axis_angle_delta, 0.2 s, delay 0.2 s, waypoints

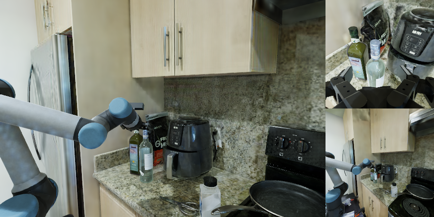R 501 154 318, 58 64 -50, 74 -67 0, 85. Camera 85 -724 544, 53 84 -13, 85 -53 -1

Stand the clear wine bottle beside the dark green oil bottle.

done
